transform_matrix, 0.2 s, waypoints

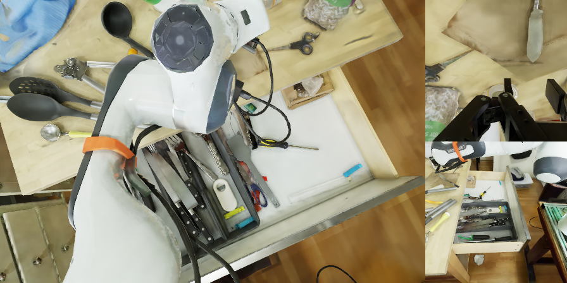R 840 -306 93, 44 -40 -80, 68 73 1, 44. Camera 533 -155 622, 15 -5 -99, -32 -95 0
matrix: -0.583 0.682 0.441 0.840 0.555 0.731 -0.397 -0.306 -0.593 0.014 -0.805 0.093; gripper: 0.044

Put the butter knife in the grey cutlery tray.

matrix: -0.611 0.658 0.440 0.852 0.531 0.753 -0.390 -0.293 -0.588 -0.005 -0.809 0.087; gripper: 0.045
